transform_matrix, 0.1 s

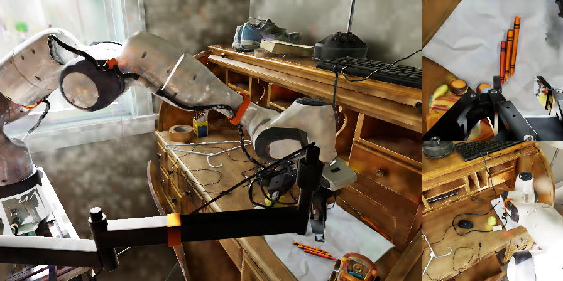R 574 -587 244, 10 -16 -98, 88 48 1, 45. Camera 11 -854 751, 57 71 -41, 78 -62 0
matrix: -0.468 0.879 0.098 0.574 0.864 0.478 -0.161 -0.587 -0.188 0.010 -0.982 0.244; gripper: 0.045

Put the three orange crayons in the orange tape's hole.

matrix: -0.474 0.876 0.085 0.574 0.864 0.482 -0.145 -0.588 -0.168 0.005 -0.986 0.230
